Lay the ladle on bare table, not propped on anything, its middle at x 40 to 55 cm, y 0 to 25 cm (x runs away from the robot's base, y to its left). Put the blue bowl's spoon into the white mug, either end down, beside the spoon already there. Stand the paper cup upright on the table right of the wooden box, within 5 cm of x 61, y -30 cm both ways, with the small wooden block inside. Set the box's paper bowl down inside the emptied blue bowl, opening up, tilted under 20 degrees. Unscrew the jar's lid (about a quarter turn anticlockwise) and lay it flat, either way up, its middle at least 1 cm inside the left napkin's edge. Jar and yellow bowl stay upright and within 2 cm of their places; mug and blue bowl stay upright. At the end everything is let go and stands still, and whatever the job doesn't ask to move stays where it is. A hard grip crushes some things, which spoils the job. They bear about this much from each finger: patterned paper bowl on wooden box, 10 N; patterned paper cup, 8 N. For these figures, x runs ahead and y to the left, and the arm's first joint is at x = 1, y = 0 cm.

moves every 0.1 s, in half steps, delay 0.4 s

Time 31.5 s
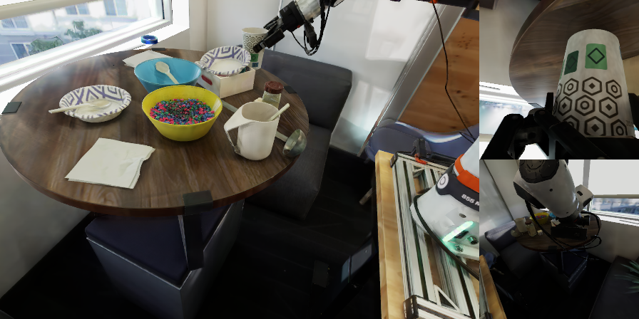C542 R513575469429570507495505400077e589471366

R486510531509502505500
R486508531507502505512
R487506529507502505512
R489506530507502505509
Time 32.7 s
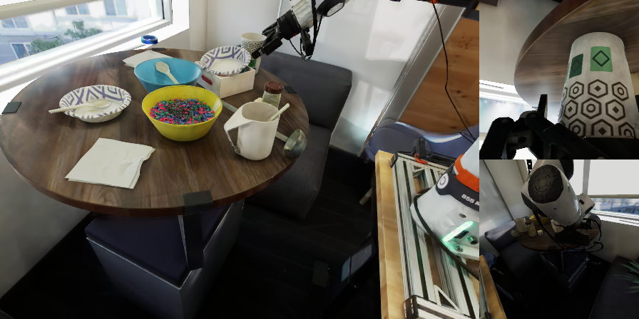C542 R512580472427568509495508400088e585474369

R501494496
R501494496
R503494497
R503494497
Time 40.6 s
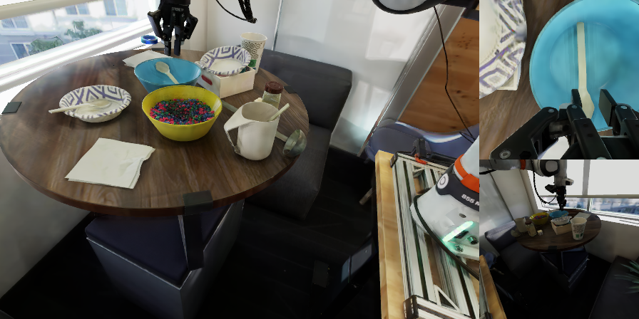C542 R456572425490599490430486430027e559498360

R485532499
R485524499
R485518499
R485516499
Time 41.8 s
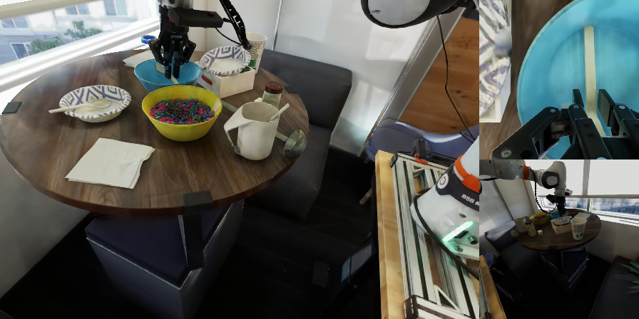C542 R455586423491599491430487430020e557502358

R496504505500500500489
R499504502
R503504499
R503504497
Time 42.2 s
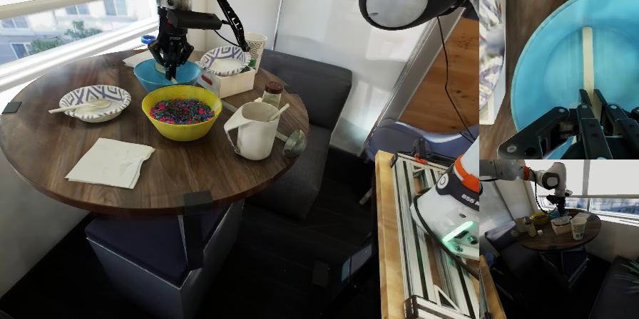C542 R454587422490599490430486430011e557503358

R505504498
R505490498
R505476498
R509442493
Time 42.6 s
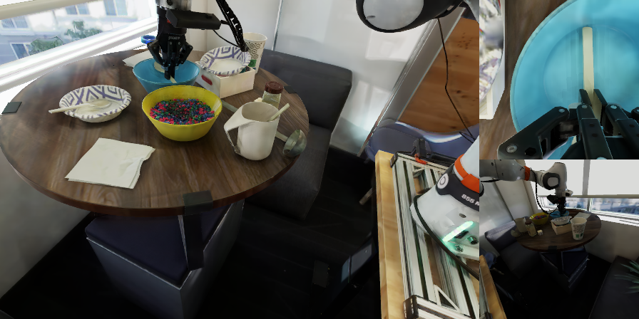C542 R453587423489599490430486430011e557504359

R512410490
R523384479500494500490
R534368468500490504490
R556380444500474511490
R576402420501458515490
R597426398500442522490
R609442383500434528490e641330440
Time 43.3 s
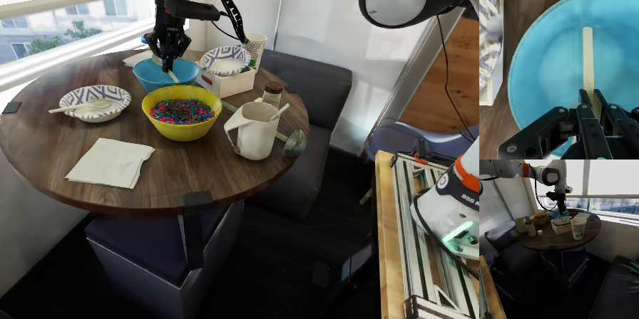C542 R452579422488599490432484429011e558501359

R619450372499428530490e660336456
R625452363497426531490
R626452355496424533490
R625452353497422535490
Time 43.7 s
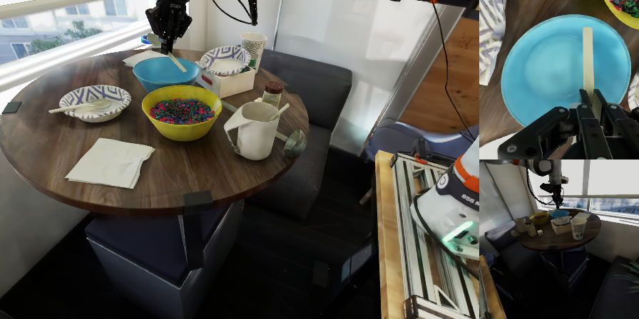C542 R455566415481597488449480416011e565487353

R624456355497422535490
R622460354499422536490
R619464357499422536490
R617468356498424538490
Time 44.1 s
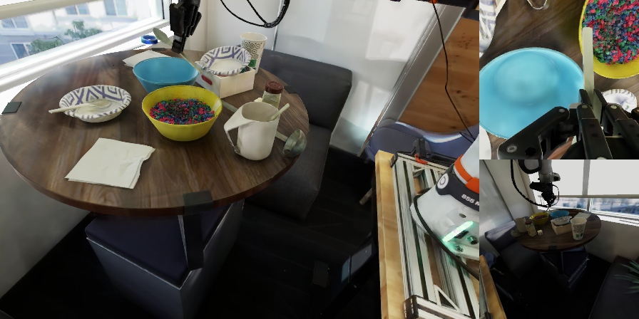C542 R466559400472594479484474405011e581471349

R612472357498424540490
R610474358497424542490
R607476359495424541490
R607476359495424541490
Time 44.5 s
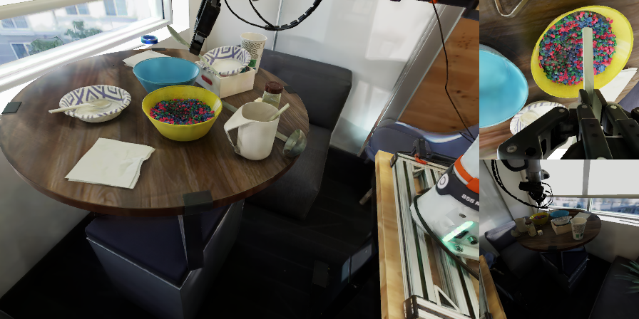C542 R478553384468589467525474407011e599461348

R606478363494426538490
R603478364493428536490
R595480380492436531490
R586484392494444528490
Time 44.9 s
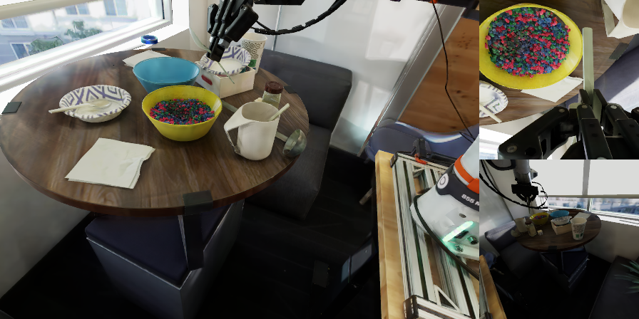C542 R489550368467583455561483423011e613457349

R571488414494458521490
R559492430494470515490
R548496448495480509490
R542500458493486506490
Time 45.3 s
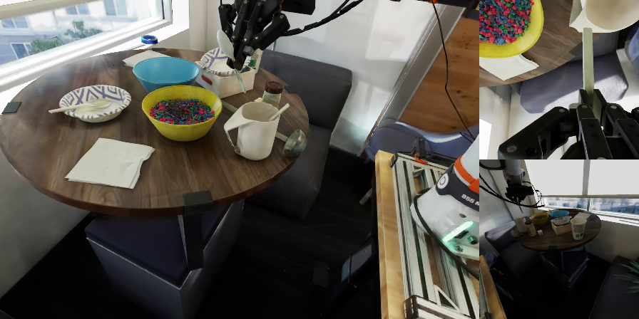C542 R499547354471578445585494447011e624456350

R538502463494490504490
R534504466495490502490
R534502468495492502490
R532502467495492502490
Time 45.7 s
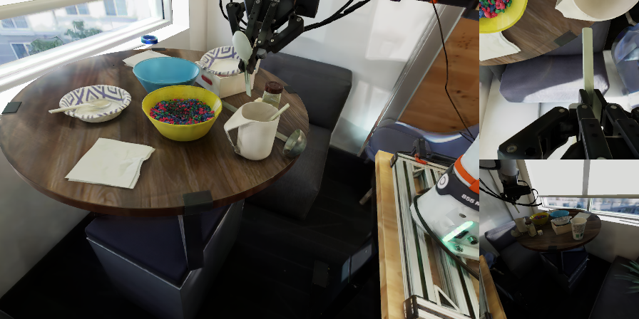C542 R503545348473576441591500458011e628456350

R530500473495494502490
R522500481
R514498492
R504500501
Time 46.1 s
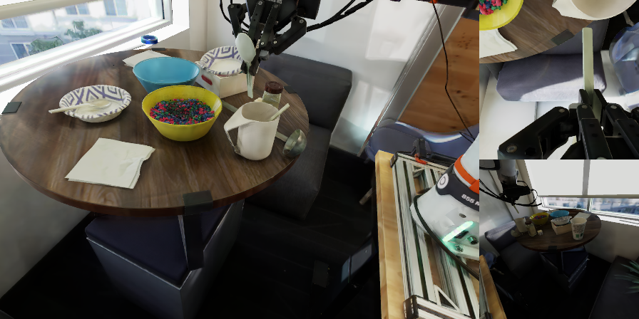C542 R504545347473576440591500460011e629456351

R498502506
R493504506
R494504504
R492504503
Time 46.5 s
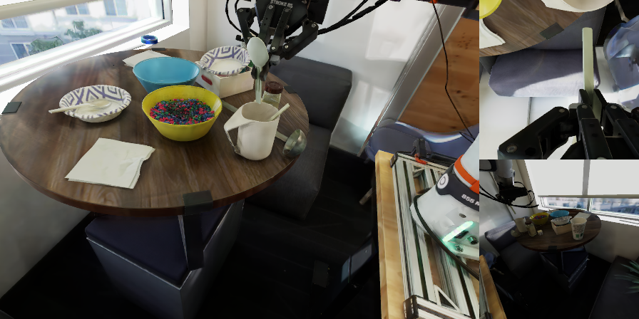C542 R508545343474574438592500462011e633456351

R494504504
R494504504
R493504506
R493504506
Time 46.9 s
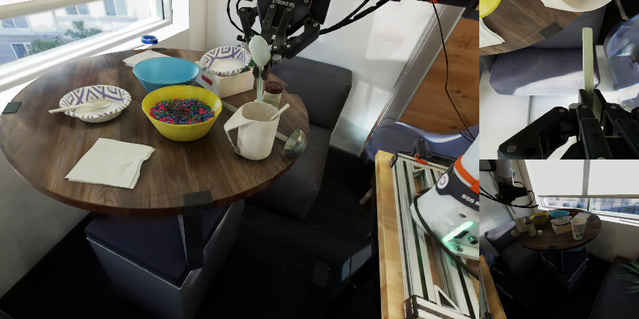C542 R508545343474573437592500462011e633456352

R494504504
R494502504
R495500502
R497498503
R497498501
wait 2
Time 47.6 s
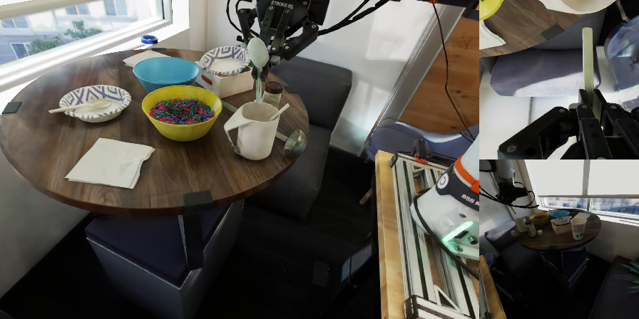C542 R508545344474574438592500461011e633456352

hold
hold
R505506504498496499490
R506514511496492500490
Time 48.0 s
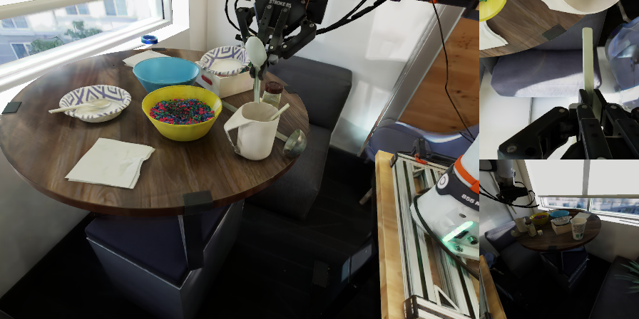C542 R507545344474574438592500461011e632456352

R512528526491486501490
R515540538486480503490
R514554542486482503490
R506562541488488504490
R502568533490492503490
R500570528493496502490
R498558521493498502490
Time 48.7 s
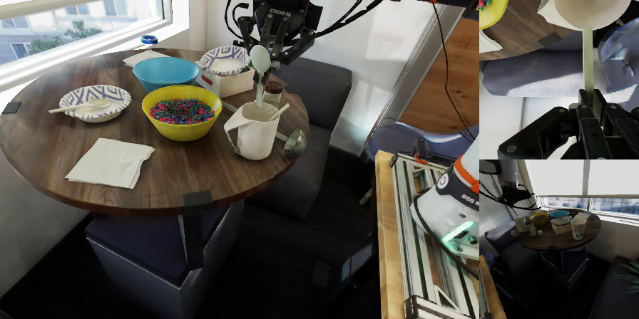C542 R509550348477573435595500467011e628456352

R498546516493498502490
R496532511493500502490
R496524509493500502490
R497516507493500502490
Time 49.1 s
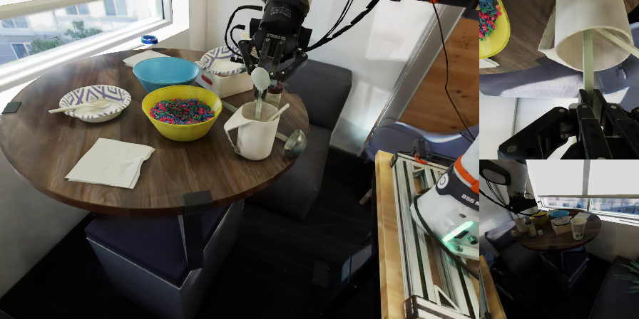C542 R511561354480572433596500471011e619456351

R498514506493500502490
R497506503492500503525
R498498499490502503525
R499494497490502503524
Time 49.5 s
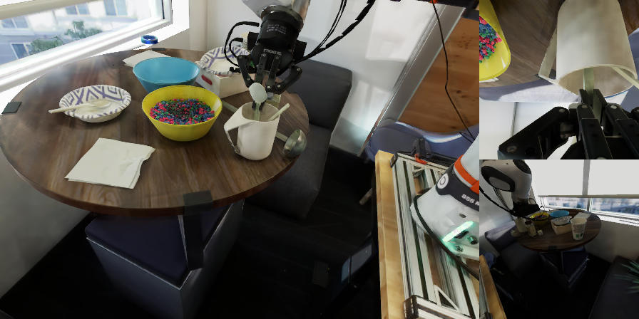C542 R511568357481572433596500472011e613457350

R499490497490502503516
R499490497492502503507
R499490497492502503500
R499492497493502502500
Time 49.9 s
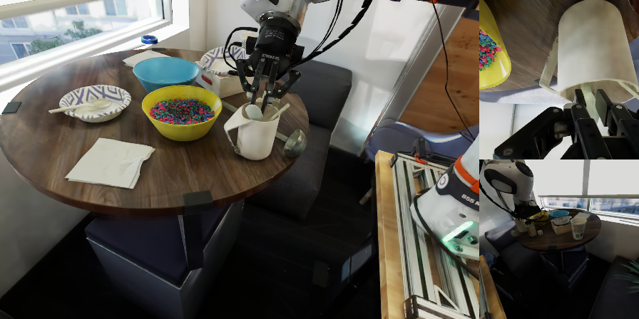C542 R511570358481572433596500472025e611458350

R500496500
hold
hold
hold
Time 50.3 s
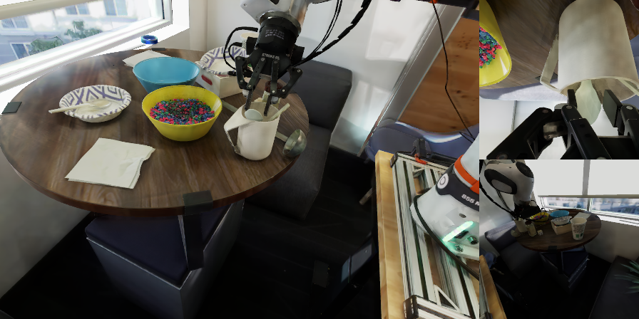C542 R511569357480570432596500472036e610458350

hold
hold
hold
hold
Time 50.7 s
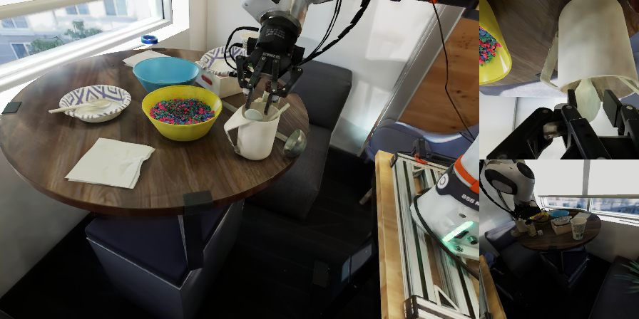C542 R511569357479569431596500471036e610458350

hold
R503490508
R506480517
R511460534
R518444549
R524428556
R527416553504502495500
R525430548505514487507
R522448543509526478507
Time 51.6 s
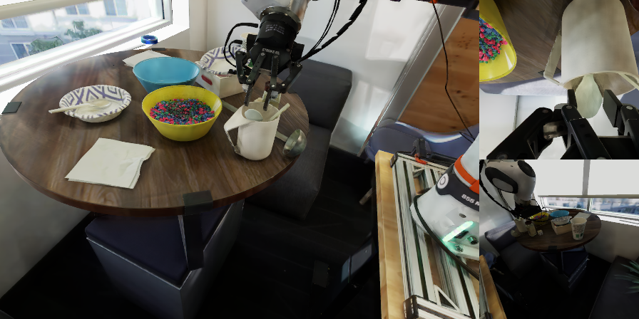C542 R510566360479568430596500471036e611458351

R520474544512546464505
R517494551515562454500
R512506558520574448500
R512510558521582444500
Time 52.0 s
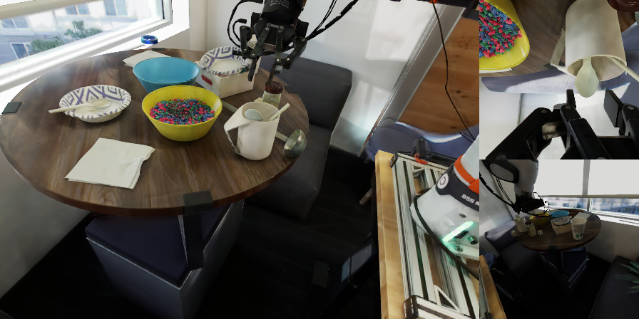C542 R511557368478569431595499468041e614457352

R512514558524586443500
R510514559524588443500
R509518561524588443500
R507522565524588443500
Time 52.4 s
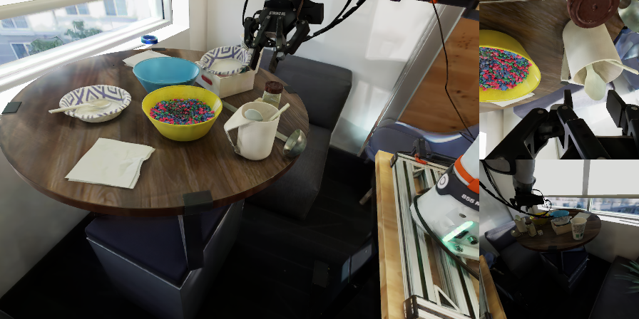C542 R512556377476578442580482443043e619456352

R505524570526588443500
R499528577526588443500
R495534580528586442500
R493538579527586440500
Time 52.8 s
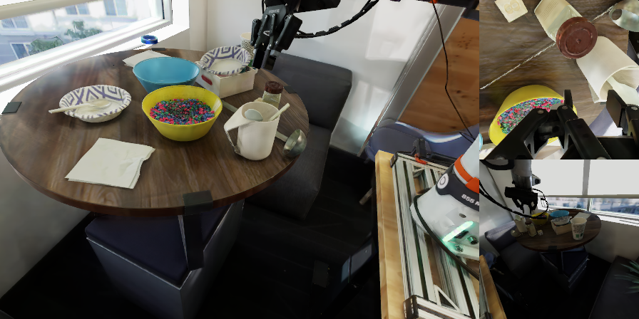C542 R514558385482589459542469414043e620456352

R495538575527582442500
R494536573525578441500
R494530566524566449500
R494524562521558457500
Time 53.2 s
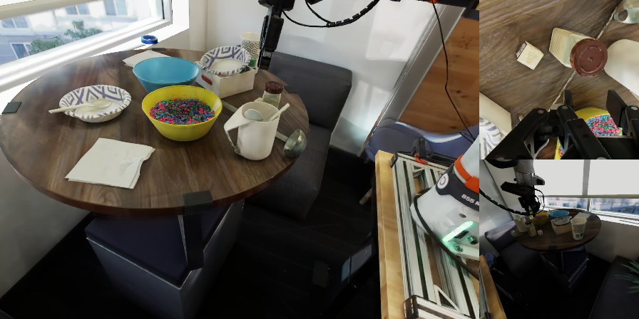C542 R515562394493596473494473404043e614457351

R495514552519542467500
R499506542516530476500
R501498532513520483500
R502492524511512489500
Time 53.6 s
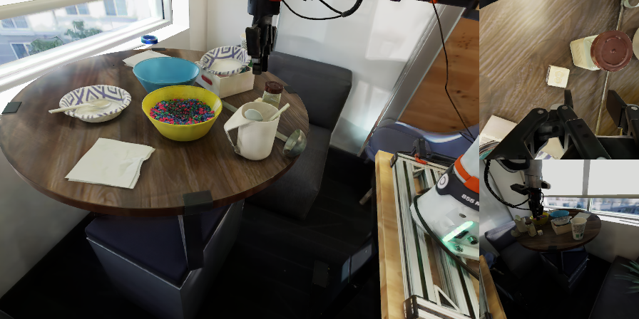C542 R515568401511597480454487412043e601460351

R503488520509508493500
R504488517508506495500
R505488515508504495500
R505490515508504495500
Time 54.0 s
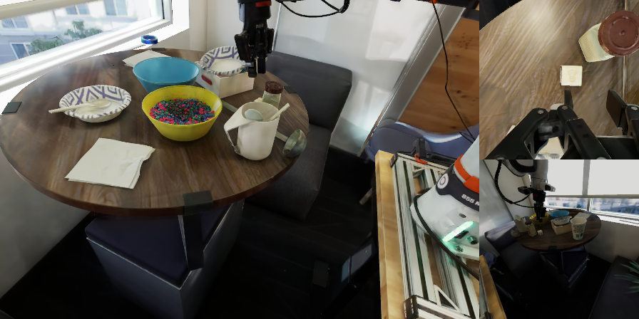C542 R514570405518596481441495419043e593464351

R504492512508504497500
R502494507
hold
hold
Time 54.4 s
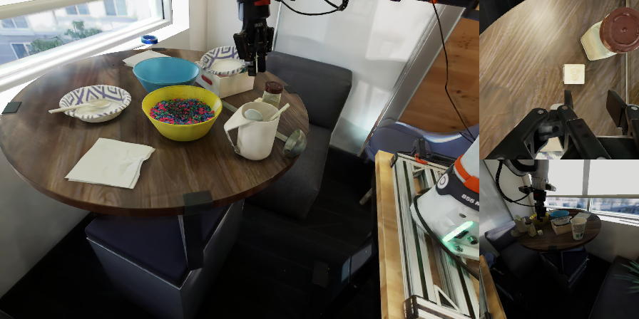C542 R514570406520596482440497420043e592464351

hold
R500500496
R500500496
R500500496
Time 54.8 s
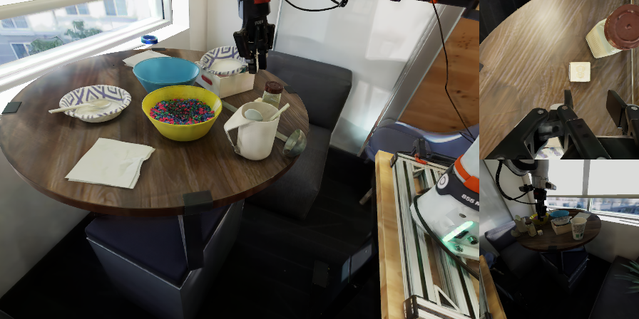C542 R515569408521597485439501421043e592464351

hold
hold
hold
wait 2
R505512498
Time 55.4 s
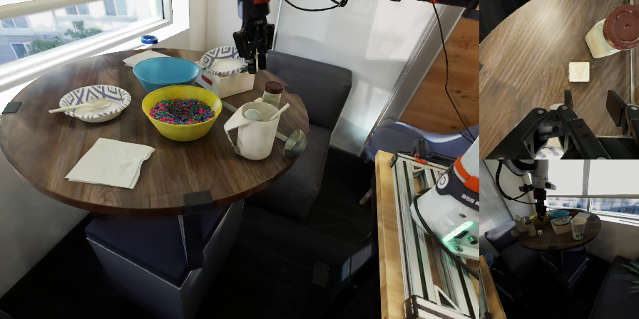C542 R514569408521597485439501421043e592464351

R507524494500498500500
R513552488
R516576485499496502500
R516586487
R513586488
R508574490
R503566493499496504500
R497552492498496506500
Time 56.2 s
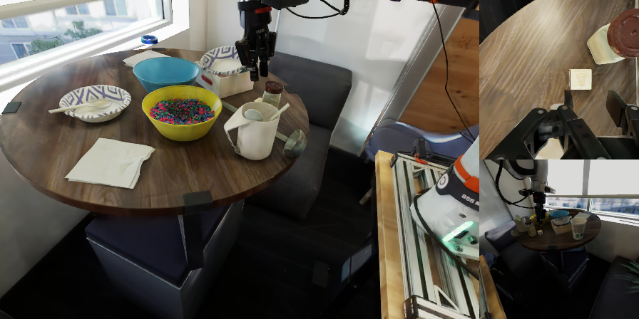C542 R517575406522596485439501421043e592464351

R494542493497496507500
R489534494495496507500
R489528494495496507500
R488522493495498507500
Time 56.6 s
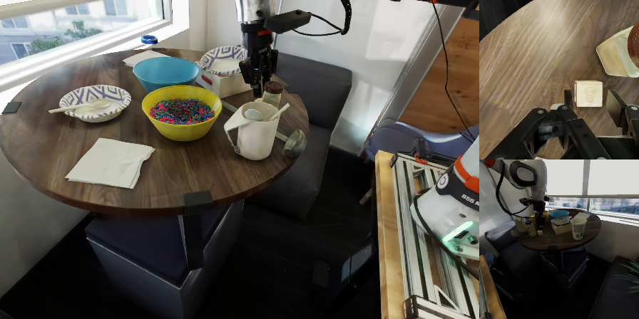C542 R520584405523596486439503421043e591465350

R485520494495498507500
R485520494495498507500
R485520494495498507500
R485520494495498507460
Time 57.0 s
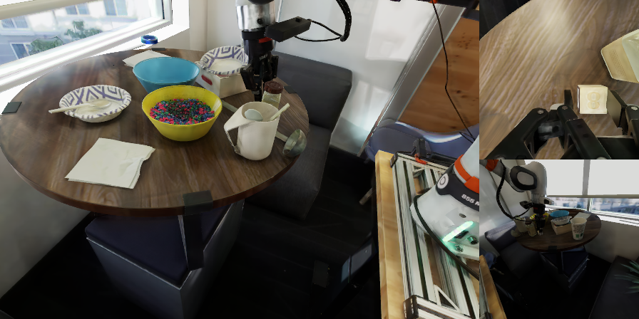C542 R521587405524596487440504420043e590465350

R489518496496498505460
R495518502499498504460
R499518508501500503469
R501518509501500503470
R502518507502500501470
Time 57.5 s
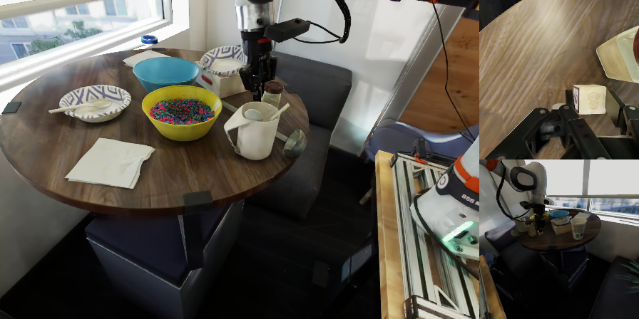C542 R519587403522596485440501420035e590465350

R502518507
R502518507
R502518507
R502518507
R496504509
R491492512
R481470516
R473448520
R466426521
R466410521
R470392534499504497490
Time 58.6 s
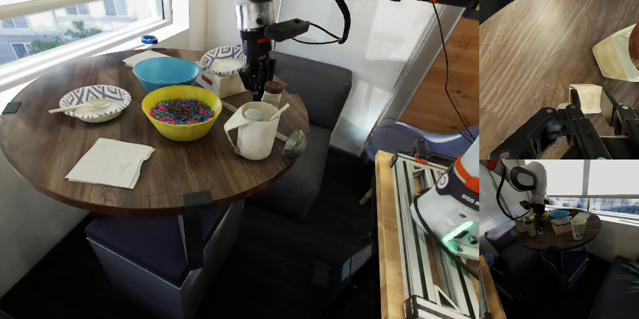C542 R519587403521597485440500420029e590465350

R475380548501506498472
R489376586504512500482
R503376617507516503491
R500500500500500500500
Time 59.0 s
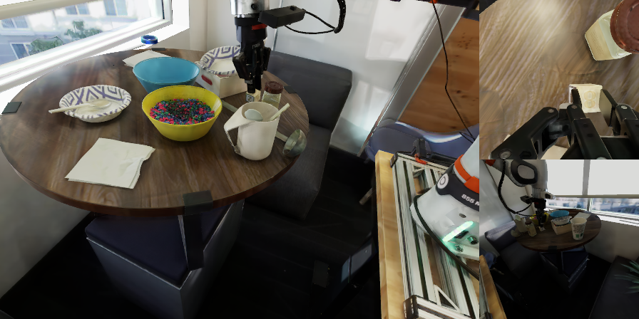C542 R513579405519597486441499419023e590465350

R500500500500500500500
R497518475
R495500492
R499488502
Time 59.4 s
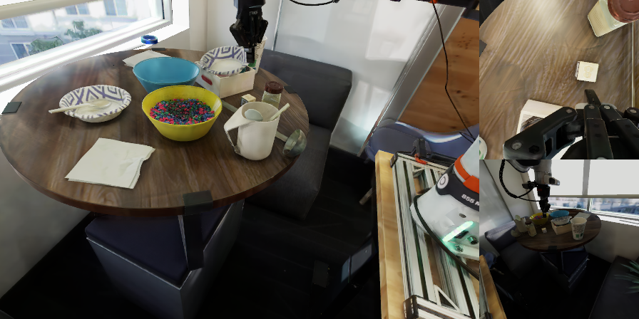C542 R510565415514598487438499422000e590465352

R501486503
R501486503
R501494498505506504540
R503502493508510507540
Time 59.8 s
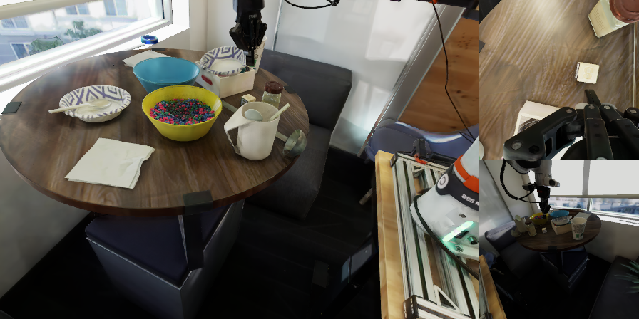C542 R509568413516598487439499421000e590466352

R508522479514516514540
R515538465519522518533
R523550457521524519524
R530554456521522519515
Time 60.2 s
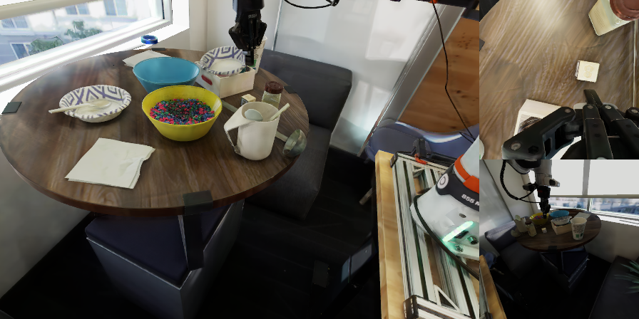C542 R509568414514598487439499421007e590466352

R529554464515516512506
R528554472510510508500
R523550483505506504500
R518548492
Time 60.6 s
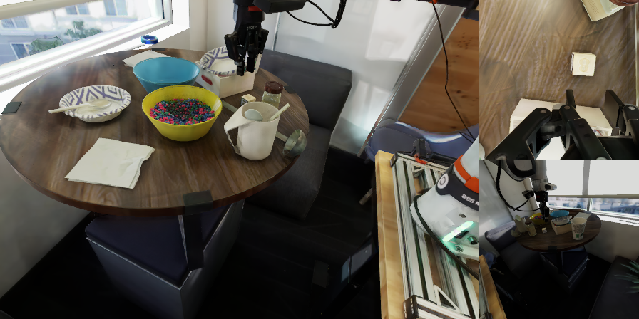C542 R507574412504600495431500428042e594463350

R513538494
R506532496
R501524496
R500520496
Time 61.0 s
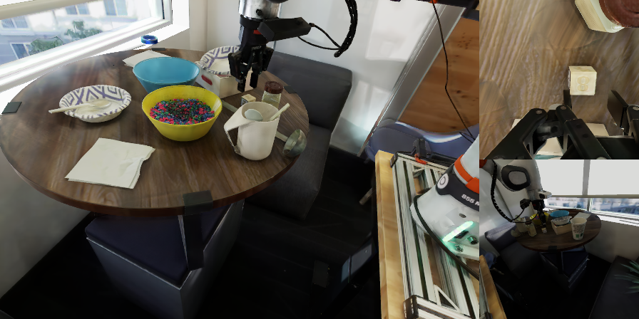C542 R509583408499600500428499431045e597462349

R498514495
R498510495
R498508493
R498506493
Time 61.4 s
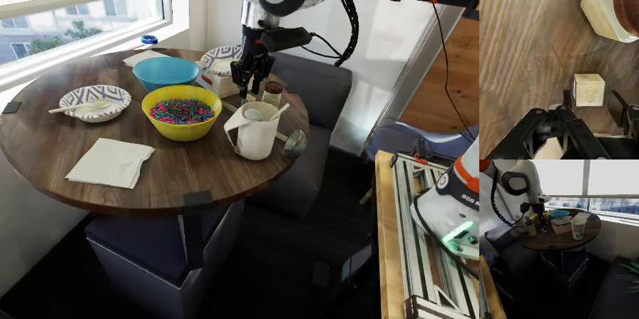C542 R511587408499600500427500432045e596462349

R498506493500498500460
R498504495500498500460
R500504496500498500460
R501502498500500500468
